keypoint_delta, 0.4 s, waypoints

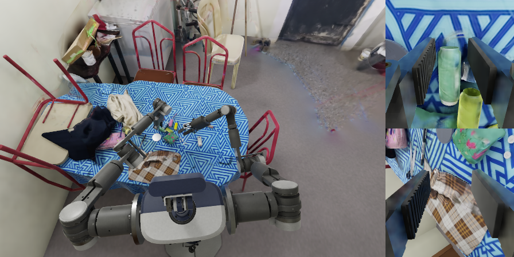R -91 1175 619, -76 64 -8, 64 76 6, 39. L -266 1298 729, -12 99 7, 51 0 86, 30. Camera 1322, -2 88 48, 100 2 0

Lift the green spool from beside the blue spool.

R500500500503504500497497500 L504502498497500492505500507
